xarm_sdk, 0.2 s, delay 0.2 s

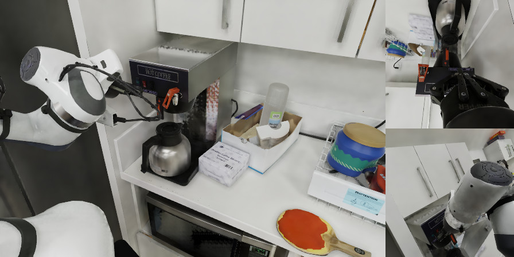R 414 434 360, 83 20 -52, -24 97 -2, 0. Camera -6 -202 703, 61 58 -54, 69 -72 0
arm.set_servo_cartesian([413.7, 433.7, 360.1, -178.1, 58.5, -164.3])
arm.set_gripper_position(0)

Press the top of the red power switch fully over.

arm.set_servo_cartesian([414.5, 446.2, 373.5, -180.1, 60.5, -164.8])
